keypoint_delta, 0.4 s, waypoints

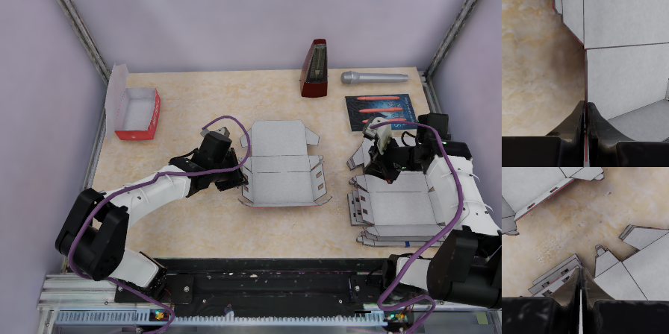R 277 812 441, -62 67 40, 57 3 82, 0. L -53 876 445, 42 78 47, 87 -49 5, 2. Camera 969, -3 87 49, 100 4 0

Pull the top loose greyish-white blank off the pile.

R474530540473490437459490443 L493542506506492505514489507
